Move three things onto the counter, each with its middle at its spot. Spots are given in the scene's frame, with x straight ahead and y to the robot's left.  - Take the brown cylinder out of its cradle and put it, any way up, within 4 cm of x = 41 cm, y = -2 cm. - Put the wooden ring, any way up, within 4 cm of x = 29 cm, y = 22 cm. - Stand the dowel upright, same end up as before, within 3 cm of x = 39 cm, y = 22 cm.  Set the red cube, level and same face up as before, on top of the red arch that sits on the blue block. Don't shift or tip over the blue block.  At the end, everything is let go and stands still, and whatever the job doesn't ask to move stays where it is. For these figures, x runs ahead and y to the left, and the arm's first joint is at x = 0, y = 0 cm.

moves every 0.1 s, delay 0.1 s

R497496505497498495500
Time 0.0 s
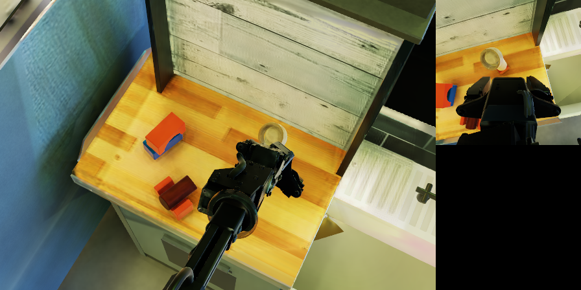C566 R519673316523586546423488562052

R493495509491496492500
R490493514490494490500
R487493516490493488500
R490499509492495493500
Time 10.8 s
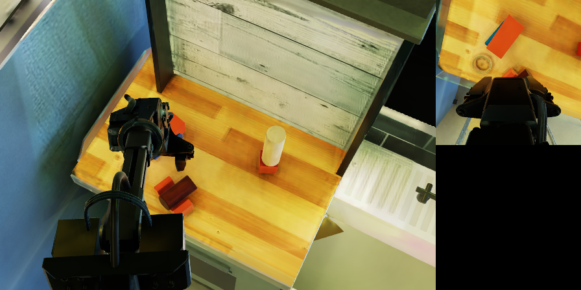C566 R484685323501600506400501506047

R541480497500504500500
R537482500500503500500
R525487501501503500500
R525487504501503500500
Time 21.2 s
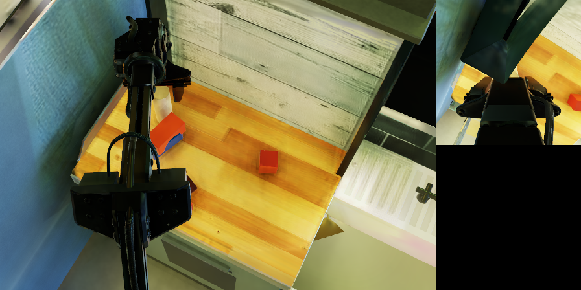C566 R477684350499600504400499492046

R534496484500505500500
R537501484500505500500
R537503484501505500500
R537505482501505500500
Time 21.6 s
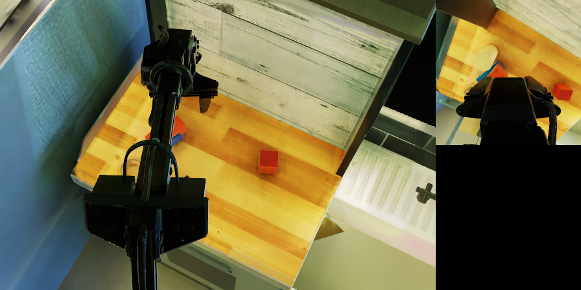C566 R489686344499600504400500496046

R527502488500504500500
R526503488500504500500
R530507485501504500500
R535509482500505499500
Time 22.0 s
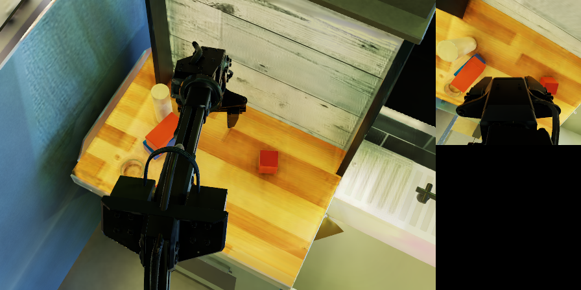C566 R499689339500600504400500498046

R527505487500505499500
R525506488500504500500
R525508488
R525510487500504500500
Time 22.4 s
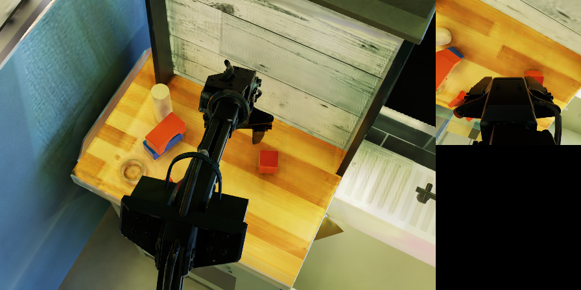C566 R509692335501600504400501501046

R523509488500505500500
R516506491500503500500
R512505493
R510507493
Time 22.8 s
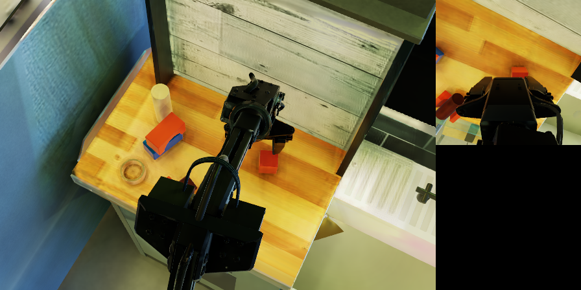C566 R515694333502600506400502503046

R510508493
R508508494499503501500
R507507494499503501500
R508507494
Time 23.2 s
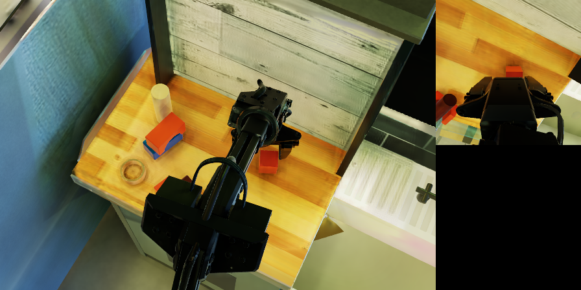C566 R517696332502600505400502504046

R508506495
R506506495
R504504495
R503502497
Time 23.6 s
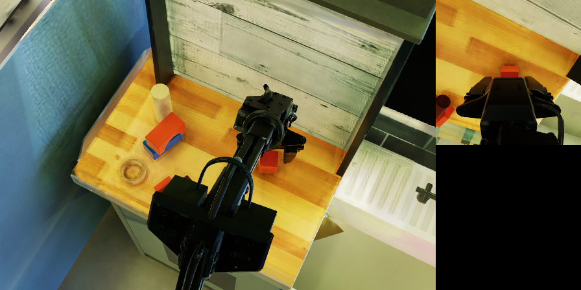C566 R519698331502600505400502504046

R502501498
R502501497
R502501497
R502501498
R502500498
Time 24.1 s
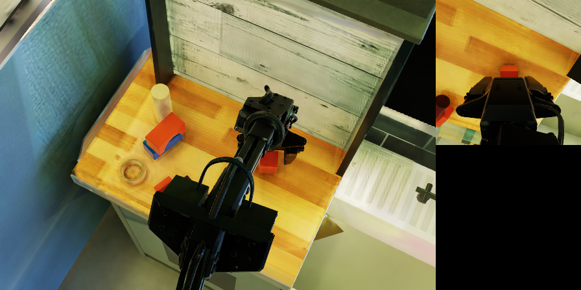C566 R519698331502600505400502505046

R501501498
hold
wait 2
R499505502
R498510503
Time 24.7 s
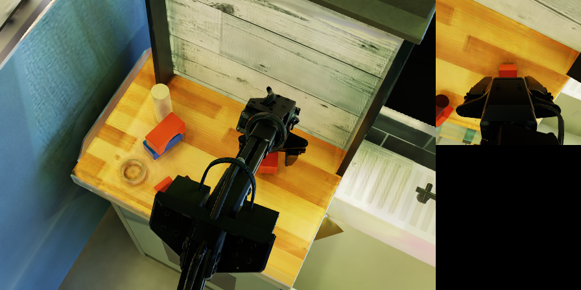C566 R520699330502600505400501506046

R498511503
R497507504
R498504504
R499505504
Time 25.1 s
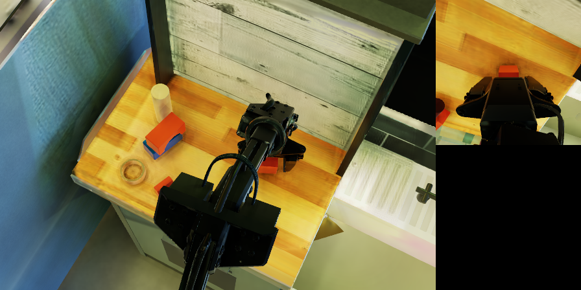C566 R519703330501600503400501506046

R499506504
R499506504
R499505504
R499501504501500500494
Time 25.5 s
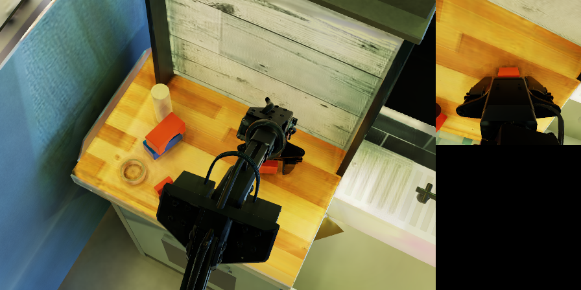C566 R519706330501600503400501506046

R500498505501500499494
R500498505501500499487
R499498504501500500487
R500497504501499499487
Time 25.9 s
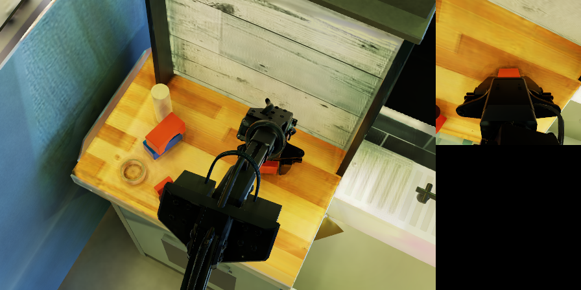C566 R519706330501600503400500506031

R500498504501499499487
R500498503501500500487
R500499502501500500494
R500500501500500500494
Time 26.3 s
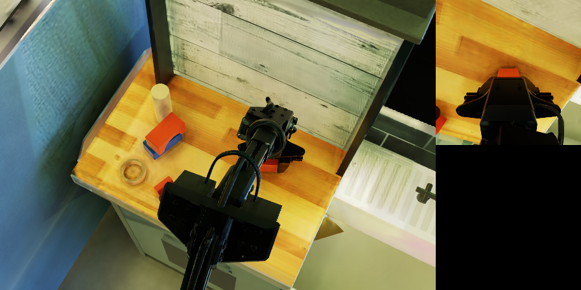C566 R520706330501600504400501506028

R500500501500500500494
R500500500500500500504
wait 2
R496488501500496500500
R494477501500493500500
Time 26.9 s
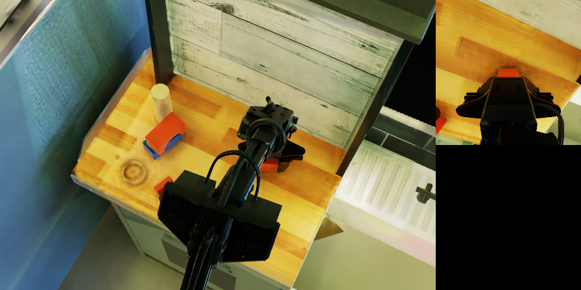C566 R520706331501600504400501506029

R483474504500487500500
R471471507501481499500
R465476509501479500500
R464481507500479500500
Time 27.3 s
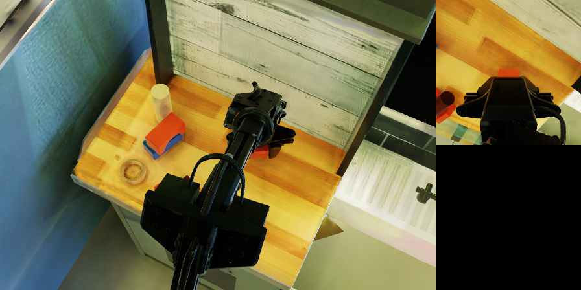C566 R511696334501600506401502483029

R465485506500480500500
R466485505500480500500
R465487505499479500500
R463488506500479500500
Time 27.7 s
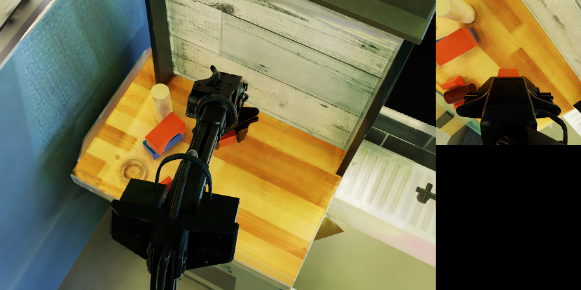C566 R498692335499600504410501457029

R463490507500479500500
R465489508501480500500
R476491506501488500500
R479495504500491500500
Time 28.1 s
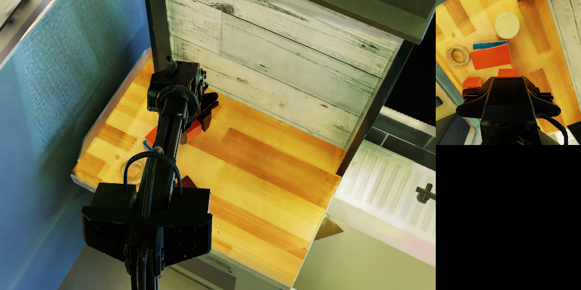C566 R486689337499600503423501436029

R481497505501490500500
R481498504501490500500
R483498503500492500500
R488498502500495500500
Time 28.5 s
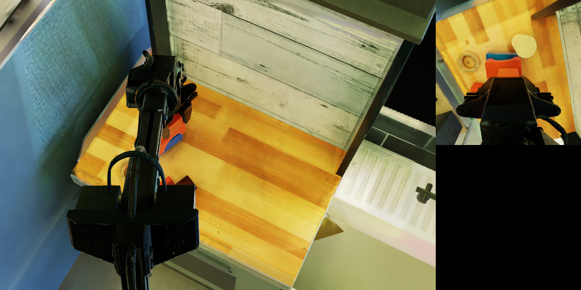C566 R480687339498600505430503428029

R493503501500497500500
R496507500
R497508500499498500500
R497507499
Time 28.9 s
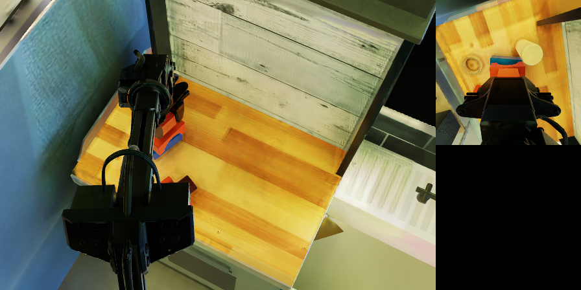C566 R478689339498600504432501427029

R497507500500497500500
R497506501
R498504500
R498501500
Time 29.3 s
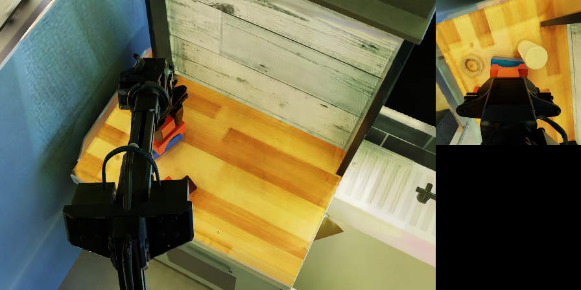C566 R478691339498600503433501426029

hold
R498501500
hold
hold
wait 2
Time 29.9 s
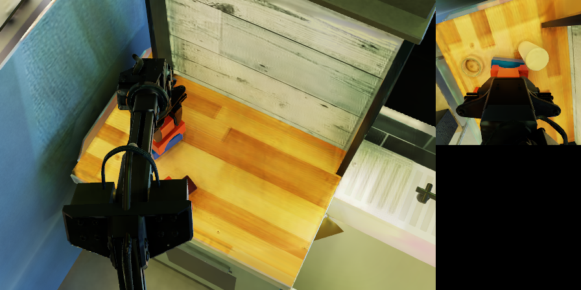C566 R477691339498600504434501425029

hold
R500500500500500500514
R500500499499500500514
R500500500500500500509
R500499500
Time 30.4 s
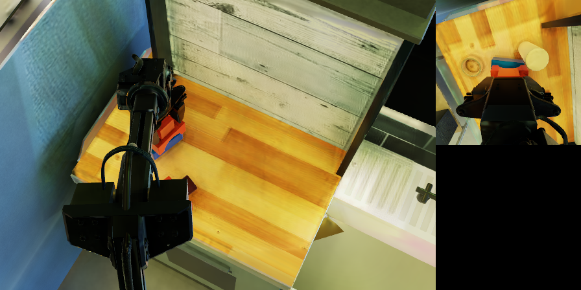C566 R477691339498600504434501425042

R500487500
R500476500
R501473498500506500500
R502473498501513500500
R506481494502517500505
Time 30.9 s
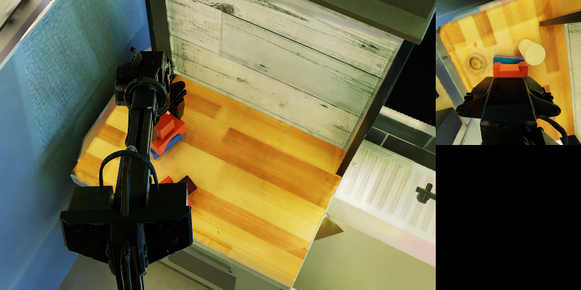C566 R477685338498600503428500431042

R508489489501519500505
R510494487500519499500
R509497487500519499500
R511498487500520499500
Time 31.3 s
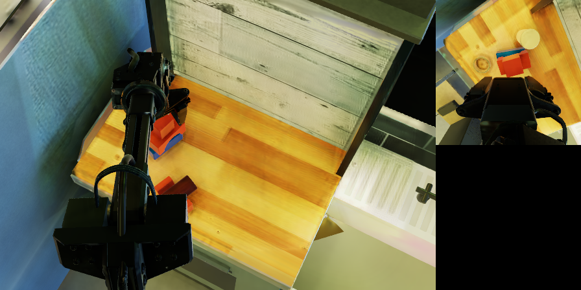C566 R478682334498600503412500452046

R512499487500520499500
R512500488501520500500
R512501488501520500500
R512502488500521499500
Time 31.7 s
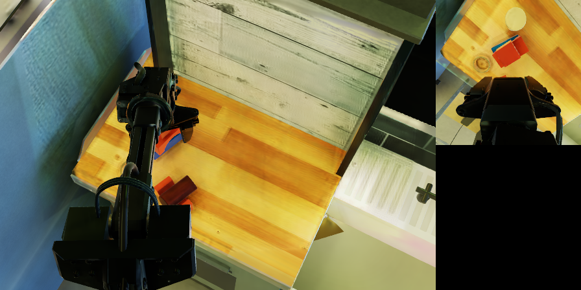C566 R481684330498600504402499480046

R511503489500520499500
R511503489500520499500
R511504489500520499500
R512505490500520499500
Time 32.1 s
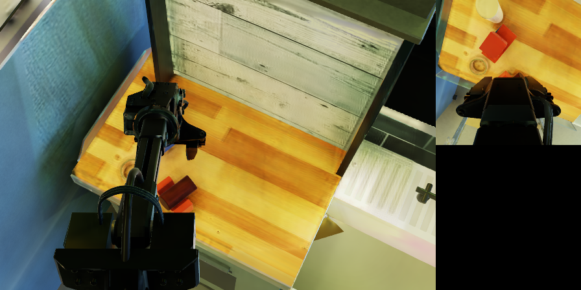C566 R483686326498600504401498510046

R512506489500520498500
R511506490500519498500
R510506491500519499500
R510508491500520499500
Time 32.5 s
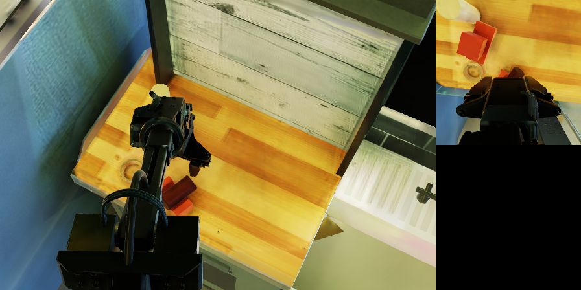C566 R485689323500600504408498538046

R510510491500520499500
R510510491500518499500
R509510493499515498500
R507508494499512498500
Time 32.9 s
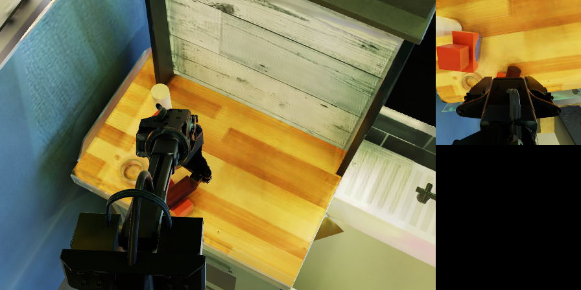C566 R488692321501600505421497562046

R506508495499509499500
R506509495499509499500
R506509495499509499500
R505509495498509499500
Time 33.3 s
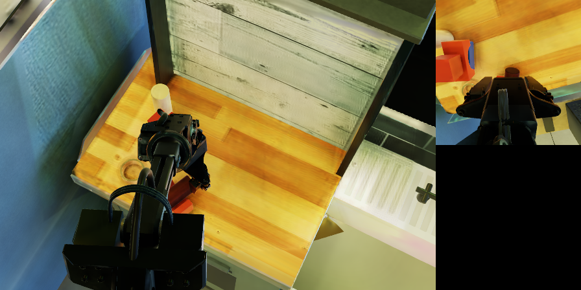C566 R488694321501600505430497571046

R506508496498507499500
R505505496499503499500
R505502496
R505501496
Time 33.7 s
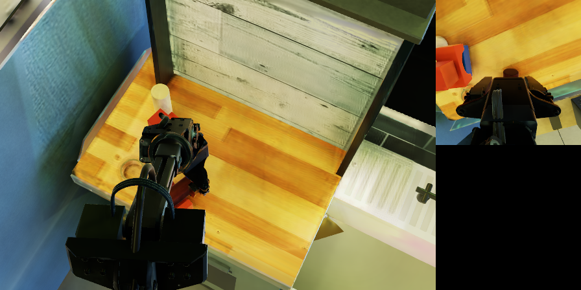C566 R488696320502600505434498575046

R504501497
R505501497
R505500497
R504501497
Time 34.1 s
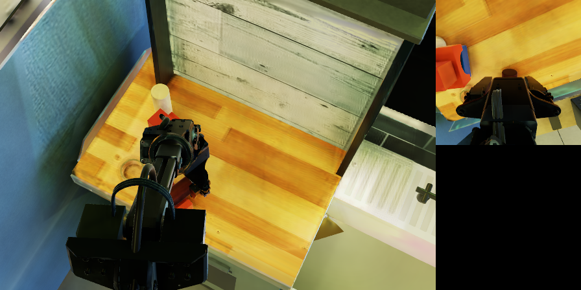C566 R489697320502600504435498576046

R502500499
hold
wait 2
R500505502
R499510504
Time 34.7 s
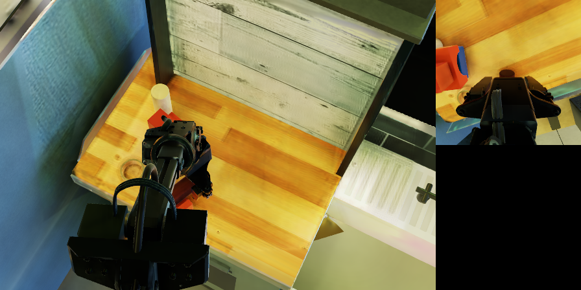C566 R489697320503600504435498576046

R500512503
R499509502
R499506503
R500506504
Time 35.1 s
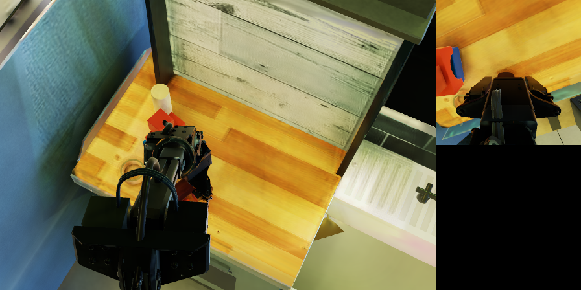C566 R489701319503600503435500576046

R500508503
R499508503
R499507503
R499504503500500500494
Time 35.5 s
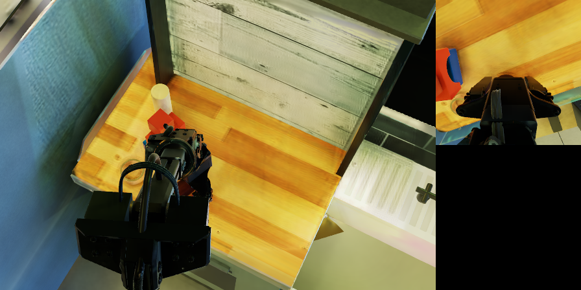C566 R489704319503600503435500576046

R500501503500500500494
R500500504501499500487
R499500503501499500487
R499500503500500500487
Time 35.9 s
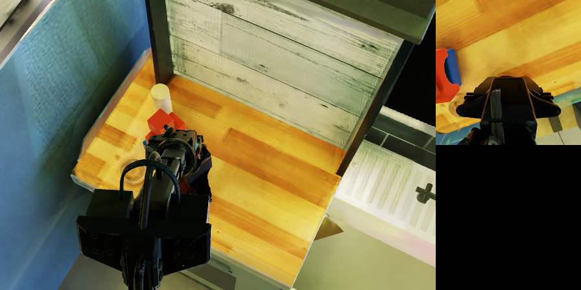C566 R489704319503600503435500576030

R499499503500500500487
R500499502500499500487
R500500501500499500494
R500500501500500500494
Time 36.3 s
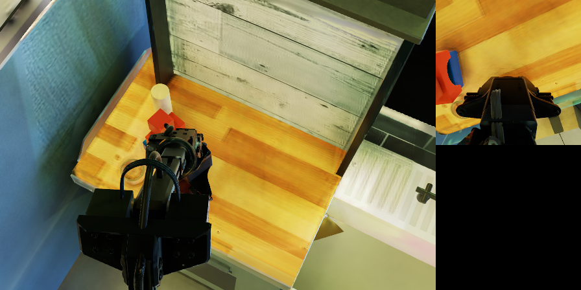C566 R490704320503600504435499576027

R499500500500500500494
R499500500500500500504
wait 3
R500489500
R501478500
R508477502
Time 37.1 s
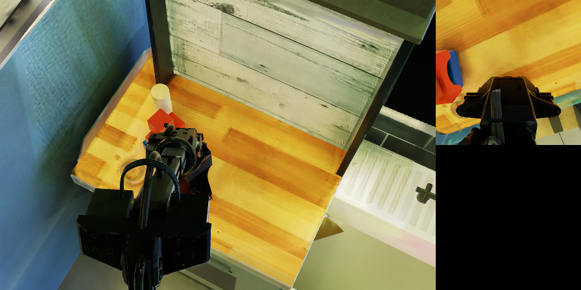C566 R489702319503600501435501576027

R516476505502498500500
R528485506502498500500
R537493506501499500500
R540497505500500501500
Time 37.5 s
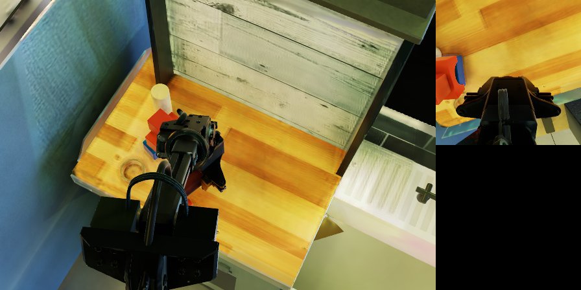C566 R498696323503600504431499572027

R539501505500499501500
R540505504500499500500
R539507502500499501500
R527504501
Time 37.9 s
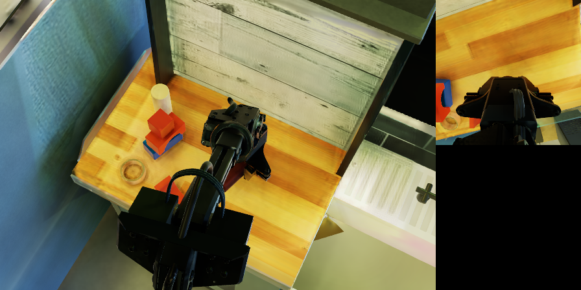C566 R513696326505600505425500567027

R526505501499501501500
R530507503499498501500
R534510503500499501500
R525507500
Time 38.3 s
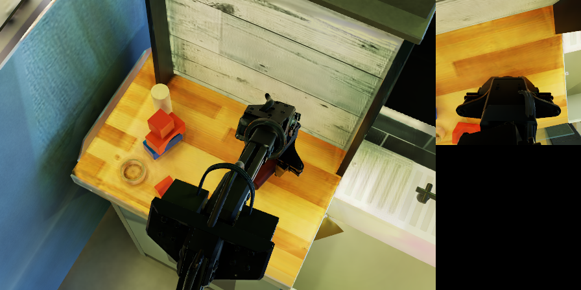C566 R525698328506600505423501564027

R519508500500501502500
R518509502
R517509501500500501500
R515507500
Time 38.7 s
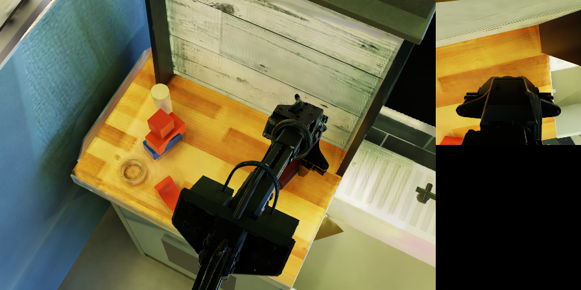C566 R532702329505600505422501563027

R511505500
R505507499
R502508498
R501508499
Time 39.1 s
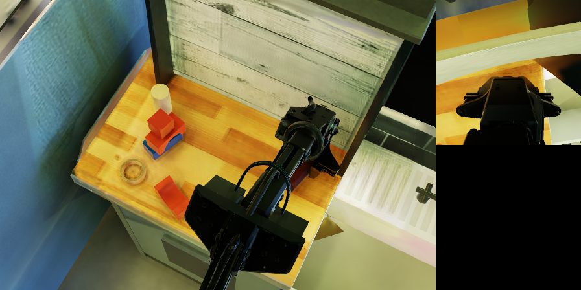C566 R535704329505600504422502563027

R502507500
R501507500
R501507500
R502504499
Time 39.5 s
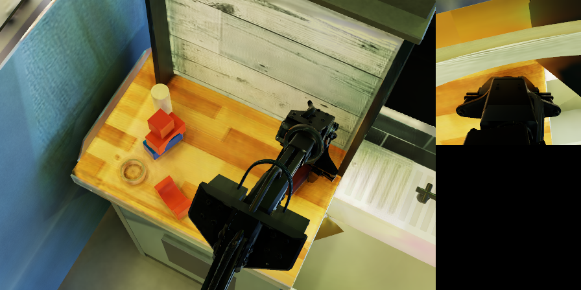C566 R535707328504600502422502563027

hold
hold
hold
R501501500501500501514
R501500500501500501514
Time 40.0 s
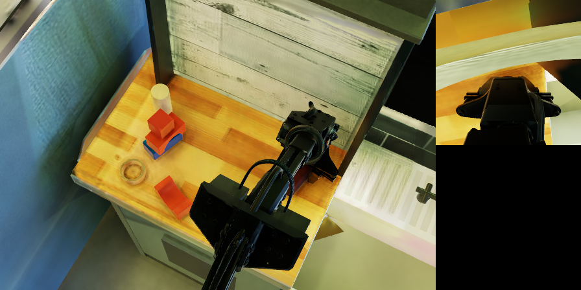C566 R535707329504600503422501562032

R500500500500501500509
hold
R499490501
R500481500
R496472501500499500512
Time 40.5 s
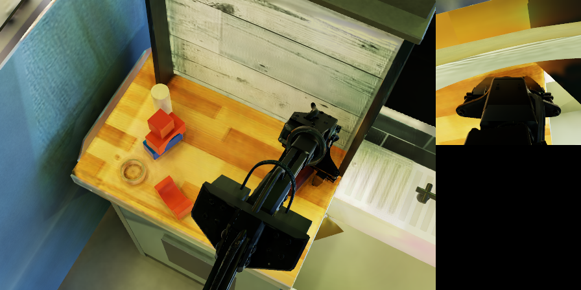C566 R535706328503600503422501563040

R493465500501499500512
R482468498501500499506
R471477493
R471483493
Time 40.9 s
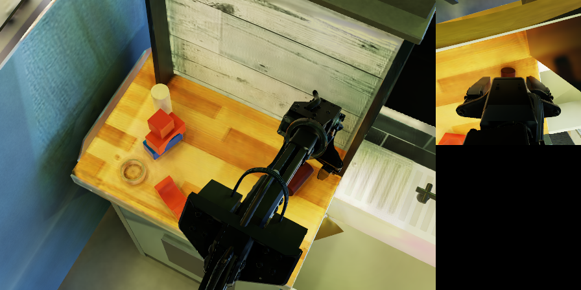C566 R532695327504600504424500565052

R472486497
R476490496
R479492495
R482493496
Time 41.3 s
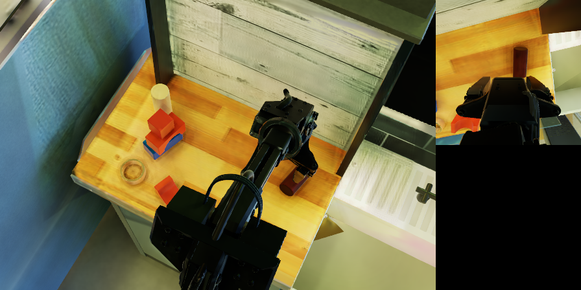C566 R523691325502600503424500565052

R486494498
R488495498
R489495498
R489495498
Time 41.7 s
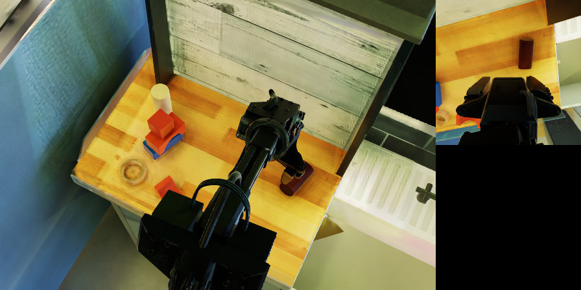C566 R520690324502600503424500565052

R489495498
R489494498
R490496498
R494497499
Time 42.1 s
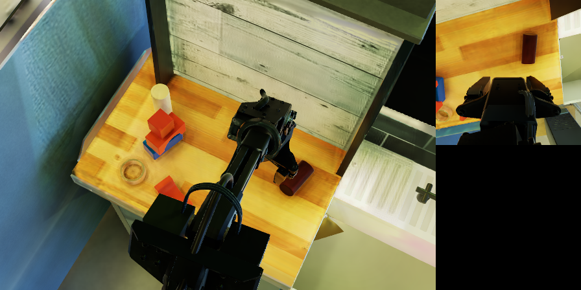C566 R517689323502600503424500565052

R496498500
R496498499
R496498499
R496498499
R496499499
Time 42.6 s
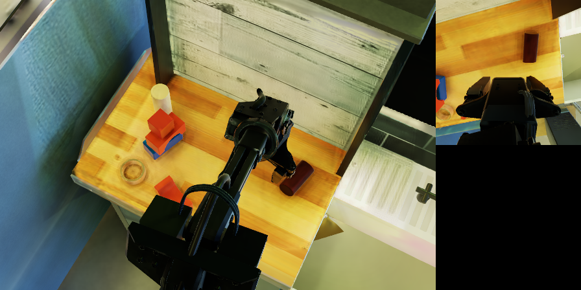C566 R516688323502600503424500564052

R498500499
hold
hold
hold
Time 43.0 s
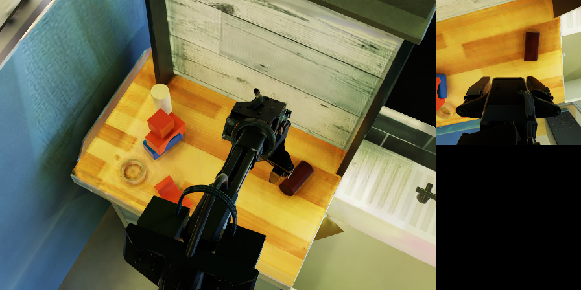C566 R516688323502600503423500564052

hold
hold
hold
hold
